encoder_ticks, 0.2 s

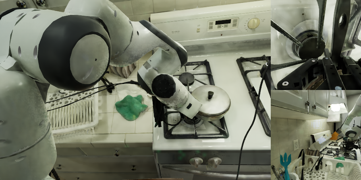R joints -22 25 -11 -127 116 179 -55, 418 -374 49, 37 -29 -89, 93 5 37, 17. Camera -49 -270 772, 62 13 -78, 2 -99 -15
1800,2337,1920,606,3368,4087,1426,17

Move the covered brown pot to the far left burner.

1747,2281,1996,563,3182,4129,1613,0
